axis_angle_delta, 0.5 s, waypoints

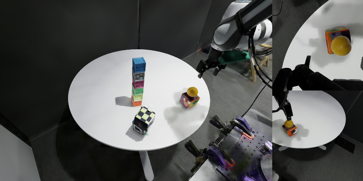R 436 -167 224, 0 0 -100, 42 91 0, 88. Camera 228 486 687, 55 -45 -71, -62 -78 1

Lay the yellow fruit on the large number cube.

done
